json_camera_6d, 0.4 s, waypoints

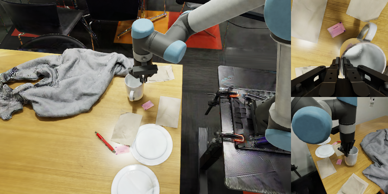R -9 -81 935, 0 53 85, -99 11 -6, 7. Camera 878, 0 -53 -85
{"arm": {"position": [-0.009, -0.081, 0.935], "rotation": [0.130, 0.841, -0.525, -0.992, 0.112, -0.065], "gripper": 0.007}}

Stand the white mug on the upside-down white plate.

{"arm": {"position": [-0.025, 0.015, 0.821], "rotation": [0.572, 0.694, -0.437, -0.820, 0.489, -0.297], "gripper": 0.000}}
